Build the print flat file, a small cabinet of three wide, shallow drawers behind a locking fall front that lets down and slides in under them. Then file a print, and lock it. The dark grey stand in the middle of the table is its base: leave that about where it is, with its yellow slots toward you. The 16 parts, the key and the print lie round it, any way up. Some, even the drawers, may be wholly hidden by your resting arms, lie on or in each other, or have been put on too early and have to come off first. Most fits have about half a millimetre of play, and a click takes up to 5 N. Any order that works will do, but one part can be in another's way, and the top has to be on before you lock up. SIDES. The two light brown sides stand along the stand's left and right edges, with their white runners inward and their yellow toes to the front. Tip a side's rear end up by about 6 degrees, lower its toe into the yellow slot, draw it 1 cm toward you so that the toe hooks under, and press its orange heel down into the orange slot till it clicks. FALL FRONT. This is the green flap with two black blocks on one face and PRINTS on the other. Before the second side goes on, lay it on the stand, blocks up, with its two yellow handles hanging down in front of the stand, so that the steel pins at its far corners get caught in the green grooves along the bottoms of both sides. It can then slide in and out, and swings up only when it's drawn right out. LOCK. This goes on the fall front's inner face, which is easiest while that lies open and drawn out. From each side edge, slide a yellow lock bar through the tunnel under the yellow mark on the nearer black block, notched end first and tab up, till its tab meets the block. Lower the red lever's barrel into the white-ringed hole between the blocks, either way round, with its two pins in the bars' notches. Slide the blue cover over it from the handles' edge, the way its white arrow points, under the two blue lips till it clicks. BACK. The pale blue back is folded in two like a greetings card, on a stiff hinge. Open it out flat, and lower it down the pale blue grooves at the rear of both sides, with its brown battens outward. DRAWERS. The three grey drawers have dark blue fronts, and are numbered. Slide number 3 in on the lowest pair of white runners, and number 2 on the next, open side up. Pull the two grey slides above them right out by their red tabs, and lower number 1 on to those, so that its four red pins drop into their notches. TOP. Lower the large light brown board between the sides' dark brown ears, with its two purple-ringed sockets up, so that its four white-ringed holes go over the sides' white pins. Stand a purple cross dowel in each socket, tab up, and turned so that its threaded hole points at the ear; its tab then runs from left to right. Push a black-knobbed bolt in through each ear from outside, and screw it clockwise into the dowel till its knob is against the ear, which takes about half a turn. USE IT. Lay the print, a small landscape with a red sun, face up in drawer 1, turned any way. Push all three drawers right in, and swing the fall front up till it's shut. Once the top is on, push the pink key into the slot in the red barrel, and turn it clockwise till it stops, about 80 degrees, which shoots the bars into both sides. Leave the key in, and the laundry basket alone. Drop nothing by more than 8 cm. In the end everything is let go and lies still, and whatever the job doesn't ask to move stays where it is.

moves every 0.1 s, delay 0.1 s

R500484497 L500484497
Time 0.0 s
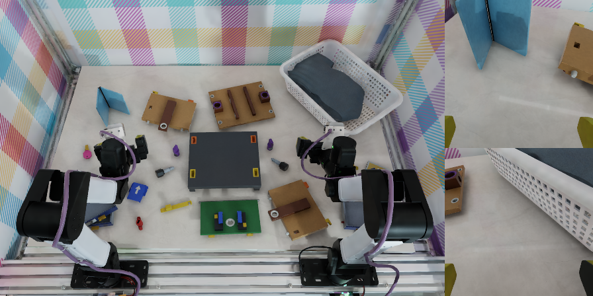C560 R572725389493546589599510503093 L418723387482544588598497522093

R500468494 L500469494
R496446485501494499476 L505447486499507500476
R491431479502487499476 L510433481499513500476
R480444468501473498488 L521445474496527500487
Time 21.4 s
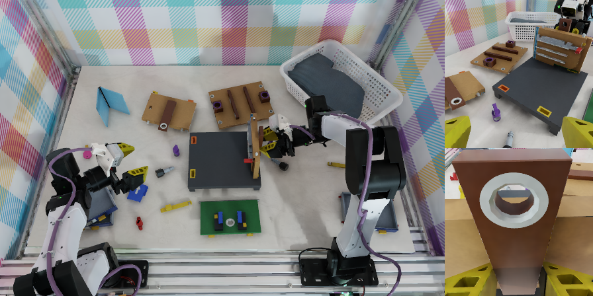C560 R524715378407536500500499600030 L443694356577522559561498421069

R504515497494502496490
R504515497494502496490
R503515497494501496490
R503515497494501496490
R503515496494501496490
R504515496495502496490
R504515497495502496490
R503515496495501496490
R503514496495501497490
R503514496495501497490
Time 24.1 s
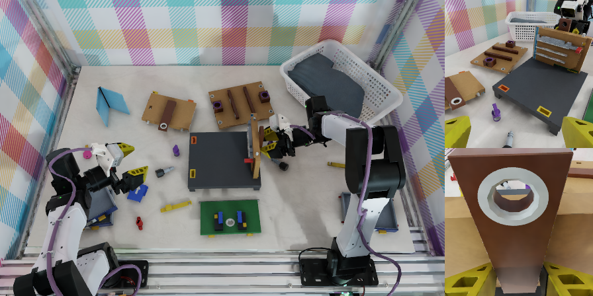C560 R525719375408540498501508600051 L443694356577522559561498421069

R497488510510499505500
R496486510510499505500
R496486510510499505500
R496487510510499505500
R502485510510499505500
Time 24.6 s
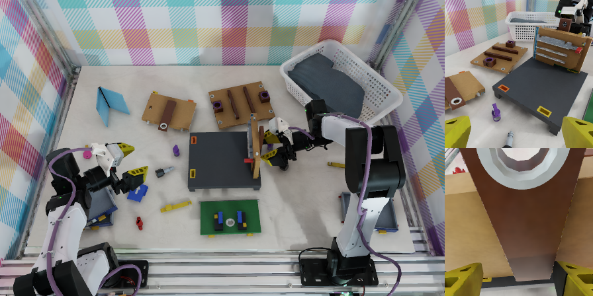C560 R526719375409541498502508600052 L443694356577522559561498421069

R507483510510499505500
R510483508509498504500
R511483508508498504500
R507486506506499503500
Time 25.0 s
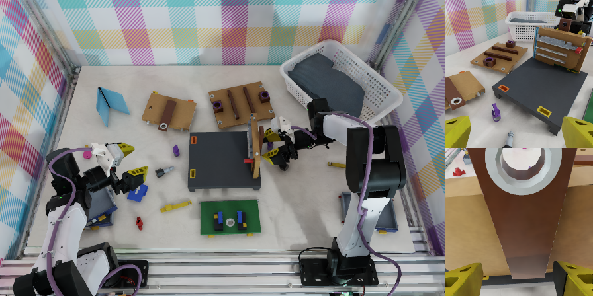C560 R527717377408539500501503600052 L443694356577522559561498421069

R505489503504499503500
R506491502503499503500
R508490503503499503500
R510489505504499503500
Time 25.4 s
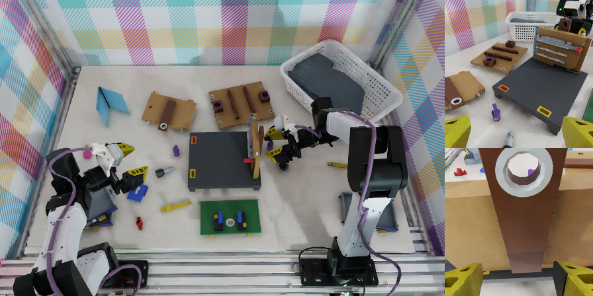C560 R529716376408539499501503600052 L443694356577522559561498421069

R507490505504499503500
R503493503503499503500
R501494503502499503500
R500494504502499503500
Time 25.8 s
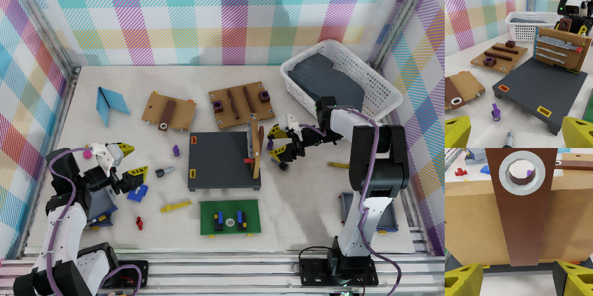C560 R531715376408539499500502600052 L443694356577522559561498421069

R500494504503499503500
R500494505503500502500
R501495504503500502500
R501496503
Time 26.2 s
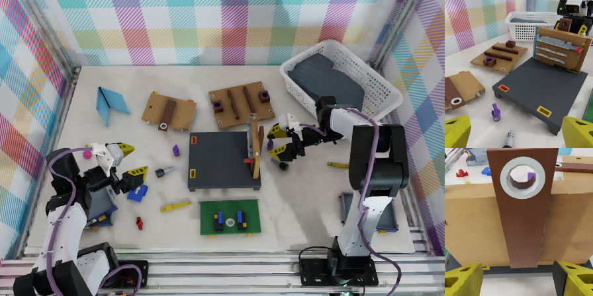C560 R531714377407538499500501600052 L443694356577522559561498421069

R501497503
hold
hold
hold
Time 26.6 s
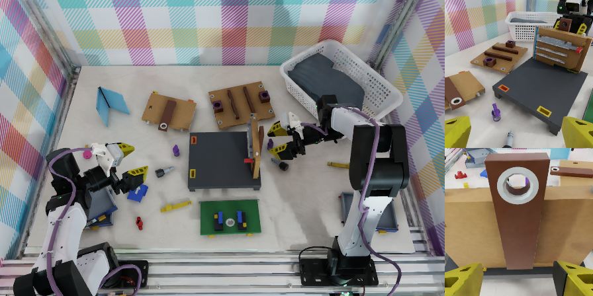C560 R531713378407537500500499600052 L443694356577522559561498421069

hold
R500483499500500500524
R500465499500500501524
R497441495500500499512
R495423489500500498500
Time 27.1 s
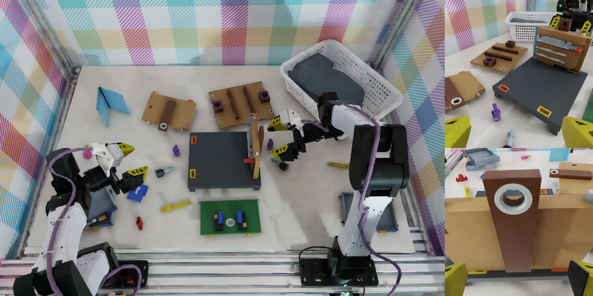C560 R531708379407537499500501600076 L443694356577522559561498421069

R483425468499499490500
R473436450495498483500
R462466432490498475500
R461489429488499470500
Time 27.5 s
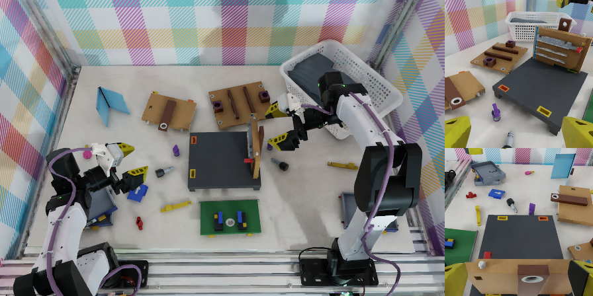C560 R523685368410544496494498600076 L443694356577522559561498421069

R465505431488502467500
R468514434488504465500
R470520438490506464500
R472522441493507464500
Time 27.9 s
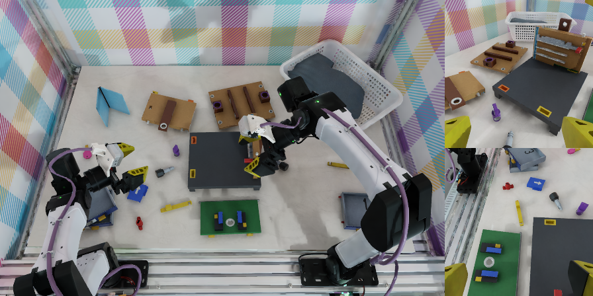C560 R507685343427566481486512598076 L443694356577522559561498421069

R479536454496509469500
R484547466500510474500
R493565487503511482500
R497577502506510489500
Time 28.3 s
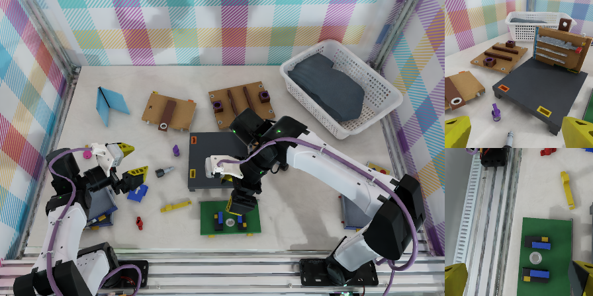C560 R501698324450582472489526596076 L443694356577522559561498421069

R495574514508509496500
R490567518510506500500
R486551520511504503500
R486540519512503504500
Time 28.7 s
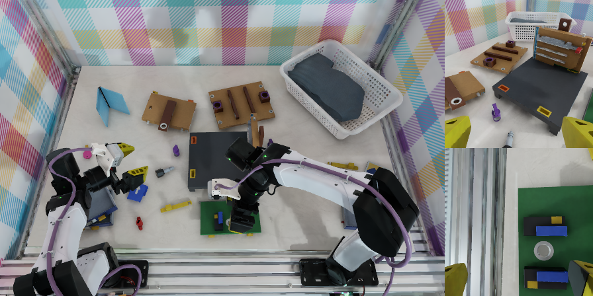C560 R503722323456585472496530595076 L443694356577522559561498421069

R487522517512503505500
R490511515511503504500
R492504513509503503500
R494504511508502502500
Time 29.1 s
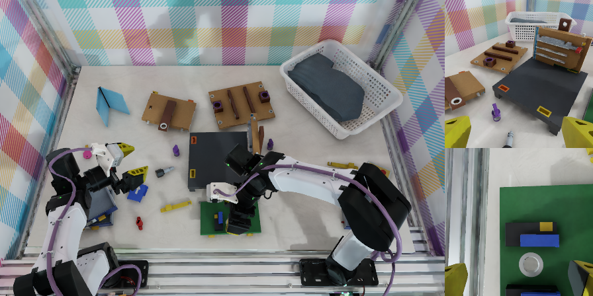C560 R501726325453585475496526597076 L443694356577522559561498421069

R496504509507502501500
R497505508507502500500
R498504507506502500500
R498502505505502500500
